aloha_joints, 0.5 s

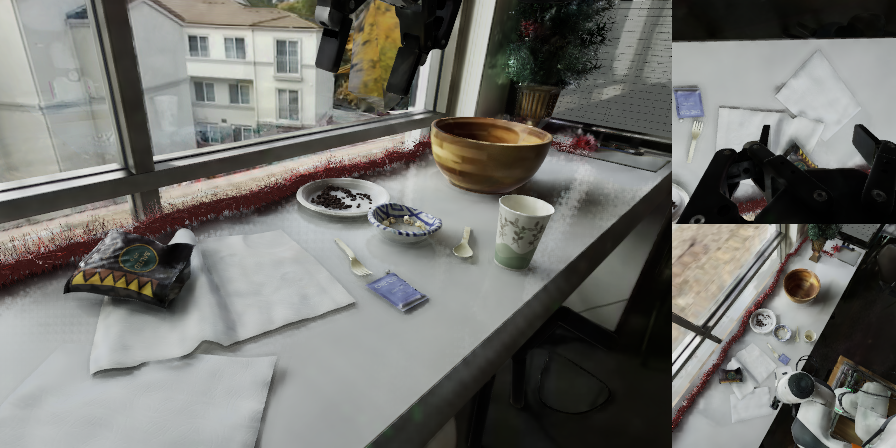R joints 9 -30 5 -146 19 124 7, 398 157 342, 9 26 -96, 1 96 26, 82. Camera 166 404 384, 65 -62 -45, -68 -73 3
[0.163, -0.525, 0.094, -2.550, 0.334, 2.171, 0.115, 0.93]

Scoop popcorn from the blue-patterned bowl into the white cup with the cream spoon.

[0.030, -0.457, 0.021, -2.478, 0.238, 2.074, 0.189, 0.85]
